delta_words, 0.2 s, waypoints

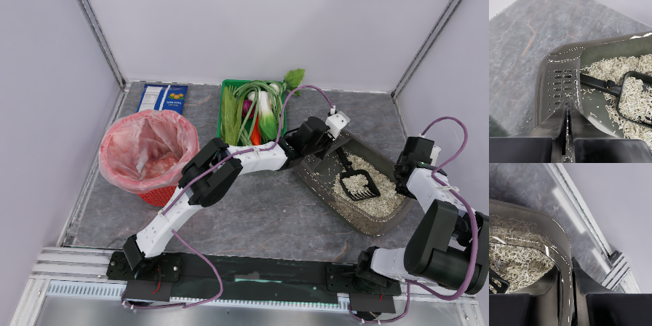R 522 760 358, 64 74 21, 70 -44 -57, 10. L 293 753 538, 77 36 53, 56 0 -83, 0. Camera 848, 2 85 52, 100 -2 0

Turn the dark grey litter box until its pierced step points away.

R left 27 near 43 tipnear 1 cw 17 tipright 3 close 7 L right 3 down 10 away 14 tipnear 1 tipleft 2
